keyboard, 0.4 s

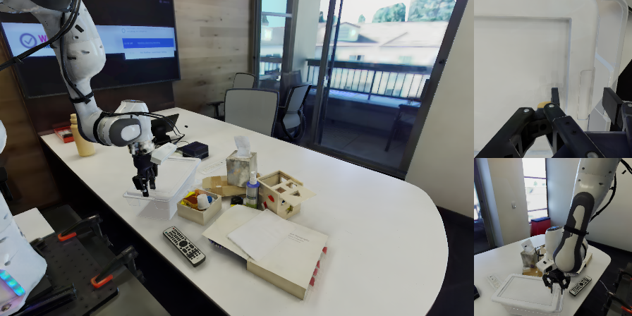R -340 522 798, 0 100 -1, -18 -1 -98, 49. Camera 650, 0 43 90, 100 0 0

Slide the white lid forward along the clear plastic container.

> f8
